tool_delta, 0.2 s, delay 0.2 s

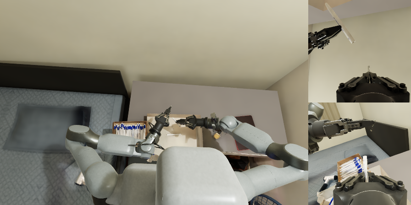R 153 1085 292, -93 35 13, 23 26 94, 9. L 104 985 350, 52 12 85, -86 8 51, 4. Camera 1289, 1 93 36, 100 -1 0

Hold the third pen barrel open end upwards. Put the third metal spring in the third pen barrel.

R574552510502531498491 L433518502489470490496
